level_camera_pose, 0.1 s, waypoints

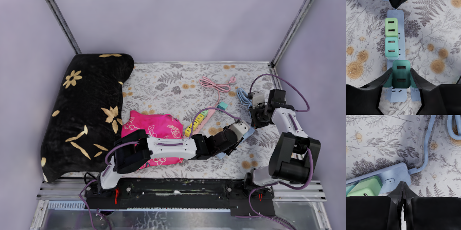R 363 884 469, -17 89 43, 95 2 33, 0. L 245 844 363, 71 50 49, 58 -4 -81, 26. Camera 952, -2 86 51, 100 2 0
R591721367483589543595502533000 L561711341571550549558496419026

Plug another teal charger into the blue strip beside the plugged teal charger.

R591722367484589542594502533000 L560713343569550553562499421000
